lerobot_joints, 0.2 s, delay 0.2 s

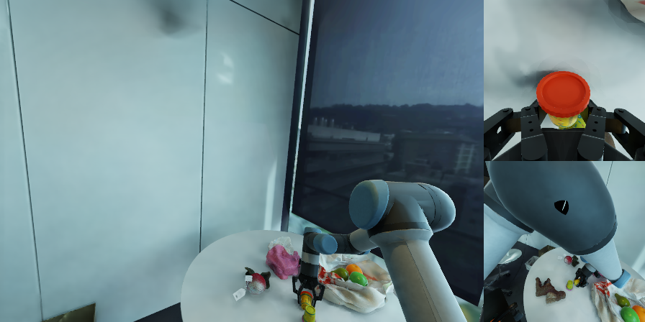R joints -196 -47 91 -108 -81 19, 584 14 24, -36 27 -89, -60 -80 0, 39. Camera -4 537 707, 94 -31 -14, -31 -95 7
{"j1.pos": -195.8, "j2.pos": -47.2, "j3.pos": 90.9, "j4.pos": -108.4, "j5.pos": -80.7, "j6.pos": 19.2, "grip.pos": 45}

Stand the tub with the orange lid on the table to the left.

{"j1.pos": -195.5, "j2.pos": -49.2, "j3.pos": 90.4, "j4.pos": -105.9, "j5.pos": -80.6, "j6.pos": 19.6, "grip.pos": 0}
